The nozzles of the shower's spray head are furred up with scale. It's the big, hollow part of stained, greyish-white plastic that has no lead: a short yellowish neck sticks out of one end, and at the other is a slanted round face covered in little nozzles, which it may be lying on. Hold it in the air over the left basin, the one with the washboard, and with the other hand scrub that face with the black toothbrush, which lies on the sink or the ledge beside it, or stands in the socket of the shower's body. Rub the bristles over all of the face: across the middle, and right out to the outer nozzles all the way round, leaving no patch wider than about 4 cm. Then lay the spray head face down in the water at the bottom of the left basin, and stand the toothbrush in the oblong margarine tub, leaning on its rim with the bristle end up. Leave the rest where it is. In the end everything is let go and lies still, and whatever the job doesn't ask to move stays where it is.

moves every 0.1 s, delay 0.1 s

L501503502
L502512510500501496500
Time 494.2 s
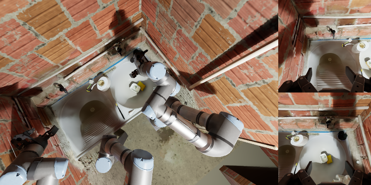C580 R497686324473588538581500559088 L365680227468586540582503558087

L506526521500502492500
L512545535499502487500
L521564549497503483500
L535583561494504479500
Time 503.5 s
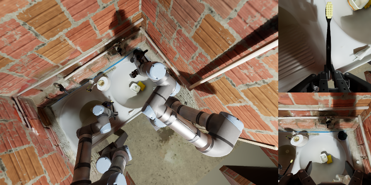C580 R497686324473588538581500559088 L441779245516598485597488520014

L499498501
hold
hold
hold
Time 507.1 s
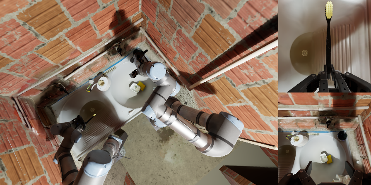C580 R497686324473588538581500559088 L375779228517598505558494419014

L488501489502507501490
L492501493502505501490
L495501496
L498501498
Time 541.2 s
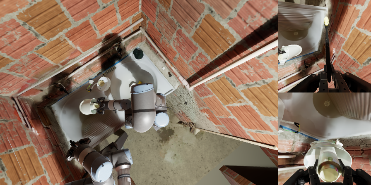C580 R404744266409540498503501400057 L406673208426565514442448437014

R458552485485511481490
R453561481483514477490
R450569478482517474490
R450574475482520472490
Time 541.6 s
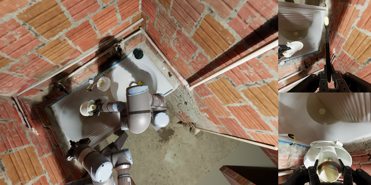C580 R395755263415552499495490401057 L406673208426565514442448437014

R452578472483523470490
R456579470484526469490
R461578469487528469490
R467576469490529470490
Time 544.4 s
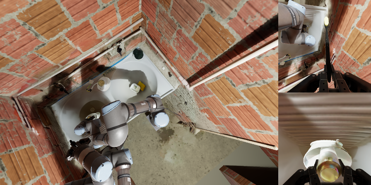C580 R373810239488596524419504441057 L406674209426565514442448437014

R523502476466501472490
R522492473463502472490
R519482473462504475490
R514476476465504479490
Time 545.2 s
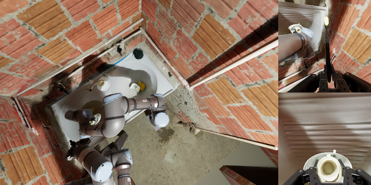C580 R381806228523594474419504441057 L406674209426565514442448437014

R501497499497501498490
hold
hold
hold
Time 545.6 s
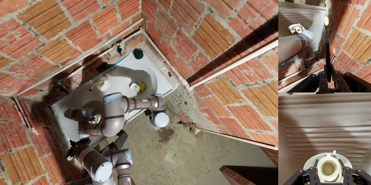C580 R381805228525592471419504442057 L406674209426565514442448437014

hold
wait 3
R498502501502501500490
R495508503505503500490
R489517507511507499490
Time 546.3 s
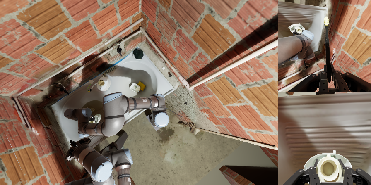C580 R381805228525592471419504442057 L406674209426565514442448437014

R481527511518512499490
R474537515524517499490
R467544519530522501490
R461549522534526503490
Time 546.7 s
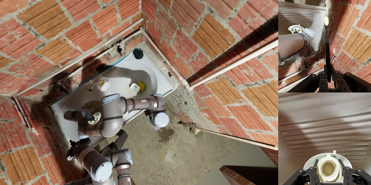C580 R378811231524595481414512450056 L406674209426565514442448437014

R456550524537529506490
R453549524538531509490
R451546524538532513490
R452541521536531516490
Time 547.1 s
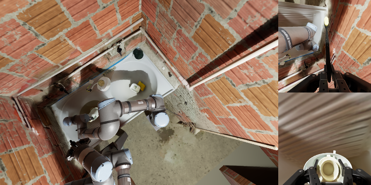C580 R368823237520598505405520476056 L406674209426565514442448437014

R454535518533528517490
R459528515528525518490
R466521511523520516490
R474515507516515513490
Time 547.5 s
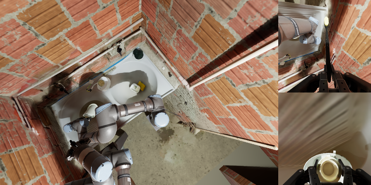C580 R357832242511595529401510504056 L406674209426565514442448437014

R483509504510510509490
R490505502506506505490
R495502500503503503490
R497501499
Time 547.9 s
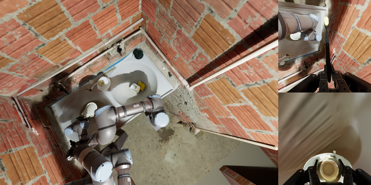C580 R352835243507592538401501515056 L406674209426565514442448437014

hold
hold
hold
hold
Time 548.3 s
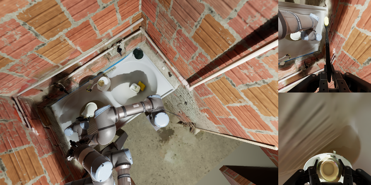C580 R352835243506592539401500516056 L406674209426565514442448437014

hold
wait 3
R500500501500500500525
R500500501500500500525
R500500501500500500525
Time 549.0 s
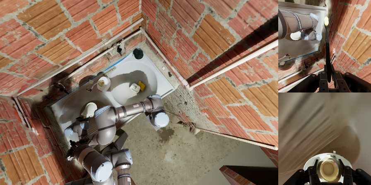C580 R352835243506592539401500516056 L406674209426565514442448437014

R500500501500500500525
R501500501500500500518
hold
hold
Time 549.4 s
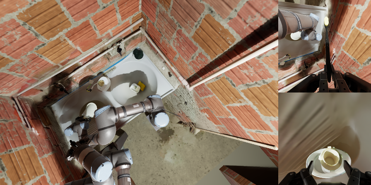C580 R352835243506592539401500516081 L406674209426565514442448437014

hold
hold
hold
hold
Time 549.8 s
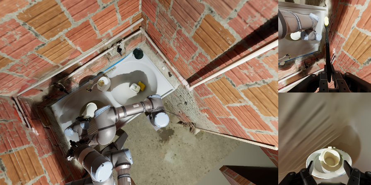C580 R352835243506592539401500516081 L406674209426565514442448437014

R499499499
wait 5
R499490498498503500500
R500467494492512500500
R502435488485523501500
R505404485480534501500
R508389483477539500500
R510398485480535499500
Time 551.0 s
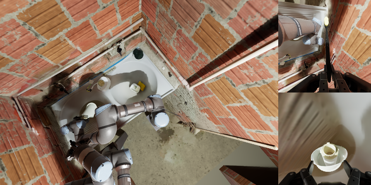C580 R352826241509595531404501527081 L406674209426565514442448437014

R508425489486525499500
R506453494491515499500
R504474497495508499500
R502488499498504500500
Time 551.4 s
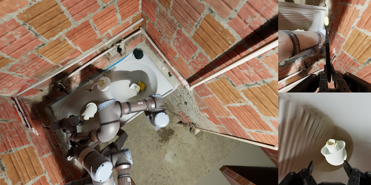C580 R354803238515598513414507551081 L406674209426565514442448437014

R501494500
R501497500
hold
hold
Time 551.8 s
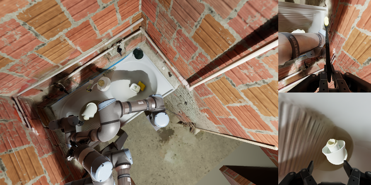C580 R354800237516598510416508554081 L406674209426565514442448437014

R501502501
R501502501
hold
hold
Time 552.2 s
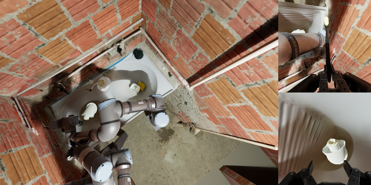C580 R354800237516598510416508554081 L406674209426565514442448437014

R500496504
R501483514499502500500
R504462530498504501500
R509436550496508503500
R517409571495511504500
R516423561496510504500
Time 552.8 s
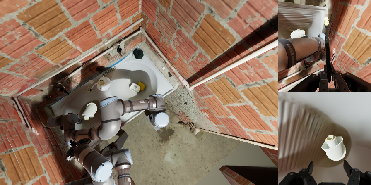C580 R355792244515598508418508557081 L406674209426565514442448437014

R527405576495512505500
R541388589495514506500
R537407574496512505500
R554387588495515507500
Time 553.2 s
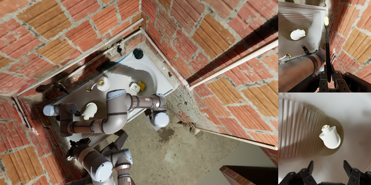C580 R361770262512599503424507564081 L406674209426565514442448437014

R544416565496511505500
R565396579496514507500
R552420560497511506500
R577398574496514508500
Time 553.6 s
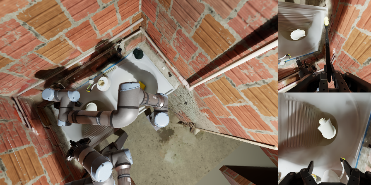C580 R372746281507600499431505572081 L406674209426565514442448437014

R562422556497511506500
R590401567496514508500
R572424550497511506500
R602406558497515508500
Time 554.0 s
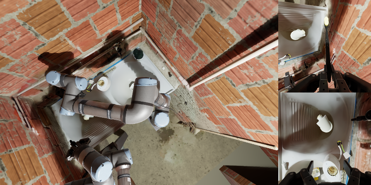C580 R386727294501600496437504578081 L406674209426565514442448437014

R581428542498512506500
R611412546498515508500
R587434533498512507500
R616421532498515509500
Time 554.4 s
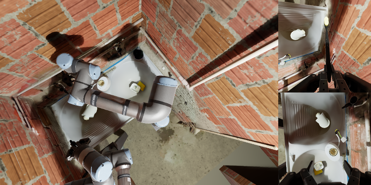C580 R411704308494600494448502585081 L406674209426565514442448437014

R590440522498511507500
R617430518499514509500
R590448511499511507500
R614440505499514508500
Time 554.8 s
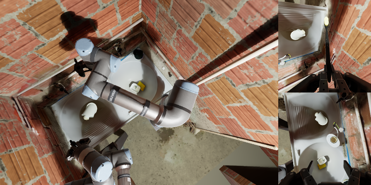C580 R435688315486599494457500590081 L406674209426565514442448437014

R631438495500516510500
R609451493500513508500
R619451483500514509500
R620457474501515509500
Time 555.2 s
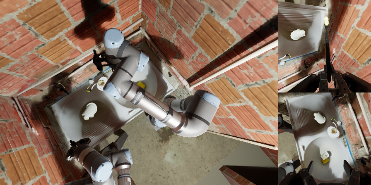C580 R460675316479598495467497594081 L406674209426565514442448437014

R594468477501511507500
R594471470501512507500
R588476466501511507500
R582480463501511507500
